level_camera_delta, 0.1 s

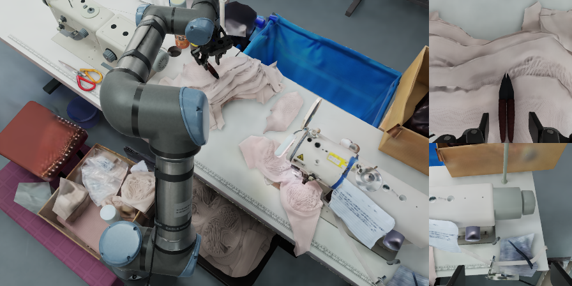R 511 776 63, 31 87 38, 79 -1 -62, 88. L -11 1069 829, 5 99 -10, -87 -1 -49, 46. Camera 1208, 0 90 43, 100 0 0

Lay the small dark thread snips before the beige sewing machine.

R500500500500500500501 L501505500500500500499
